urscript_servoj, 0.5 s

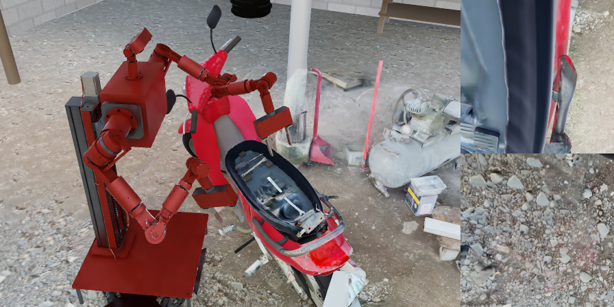R joints 134 -73 -123 -107 26 109 -33, 406 -244 715, 46 3 -89, 85 -29 43, 94. L joints -154 -103 -71 50 -8 -95 33, 591 117 832, 31 -6 -95, 80 56 22, 94. Camera 548 -1556 1937, -9 82 -56, 99 11 0
servoj([2.3339, -1.2785, -2.1547, -1.8656, 0.4516, 1.9108, -0.5797]) # right
rq_move(0) # right
servoj([-2.6796, -1.7942, -1.2397, 0.8781, -0.1472, -1.6644, 0.5782]) # left
rq_move(0) # left

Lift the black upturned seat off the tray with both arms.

servoj([2.2961, -1.3825, -2.3148, -1.9125, 0.2739, 1.6773, -0.9958]) # right
